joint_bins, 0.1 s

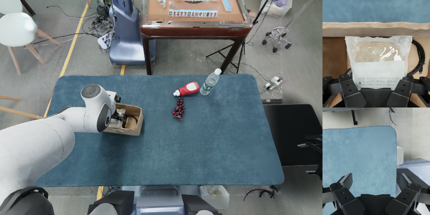R joints -12 -19 -29 -135 -12 116 11, 321 -562 300, -3 0 -100, -100 0 3, 85. L joints -7 12 7 -138 -1 149 -38, 496 261 85, -1 2 -100, -10 -100 -2, 64. Camera 257 -14 874, 38 2 -92, 6 -100 1

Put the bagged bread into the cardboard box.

128 128 128 128 128 128 128 255 128 130 128 128 128 130 128 192
